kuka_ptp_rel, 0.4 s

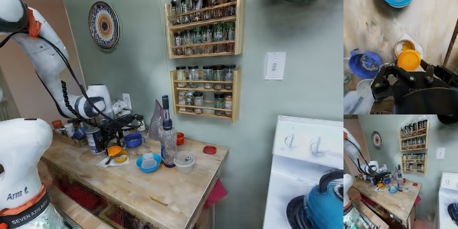R joints 55 -2 -42 -157 -2 158 -75, 389 92 57, 1 0 -100, -100 1 -1, 78. Camera -70 -618 519, 77 54 -35, 54 -83 -9

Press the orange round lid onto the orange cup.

PTP_REL {A1 0.09, A2 -0.17, A3 0.01, A4 -0.18, A5 -0.41, A6 0.04, A7 0.47}
GRIP(38.3)
